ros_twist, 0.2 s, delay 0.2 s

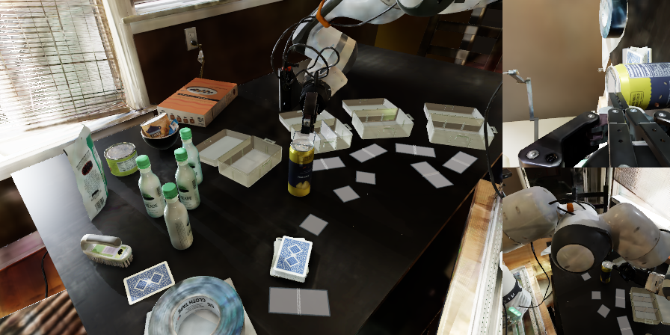R 495 -110 153, -35 93 -15, 5 -14 -99, 1. Camera 195 495 546, 49 -63 -60, -80 -60 -3

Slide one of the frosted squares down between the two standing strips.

twist: {linear: {x: -0.001, y: -0.001, z: -0.002}, angular: {x: 0.00, y: 0.00, z: 0.00}}
gripper: {position: 0.000}
